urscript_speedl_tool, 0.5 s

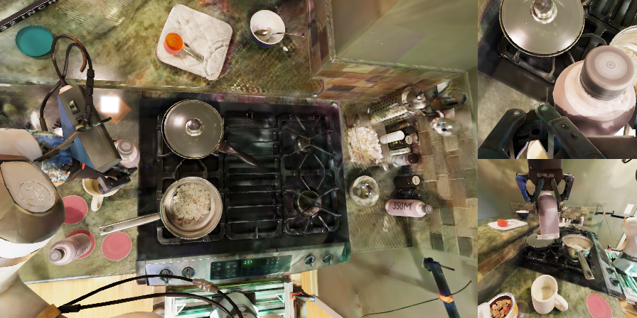R -117 602 82, 47 86 18, 50 -9 -86, 65. Camera 929, 22 96 14, 97 -23 0

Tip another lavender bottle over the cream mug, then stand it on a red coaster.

speedl(in_tool([-0.120, -0.019, 0.023, 0.04, -0.49, -0.05]), a=5)
rq_move(184)
